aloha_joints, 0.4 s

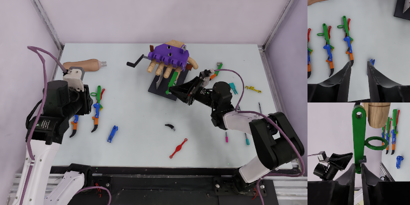R joints 21 91 36 54 -37 90, 327 -39 213, 53 85 -2, -2 -1 -100, 9. L joints -6 47 60 -47 1 -1, 245 278 262, 83 -12 -55, -12 -99 3, 26. Camera -174 18 958, 51 2 -86, 2 -100 -1
[-0.097, 0.817, 1.048, -0.816, 0.023, -0.012, 0.31, 0.368, 1.589, 0.627, 0.939, -0.648, 1.578, 0.10]

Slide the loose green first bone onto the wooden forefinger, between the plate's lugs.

[-0.092, 0.813, 1.063, -0.837, 0.000, -0.001, 0.31, 0.365, 1.600, 0.639, 0.939, -0.654, 1.572, 0.00]
